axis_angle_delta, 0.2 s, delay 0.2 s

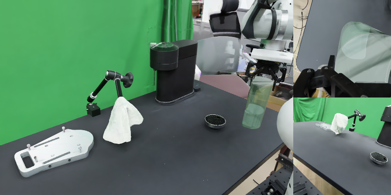R 386 -417 184, 0 0 -100, 91 42 0, 78. Camera -80 487 596, 73 -51 -46, -57 -82 0

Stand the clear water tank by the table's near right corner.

position: -0.1 0.2 0.1; rotation: 0.44 0.89 -0.09 0.1; gripper: 8.4
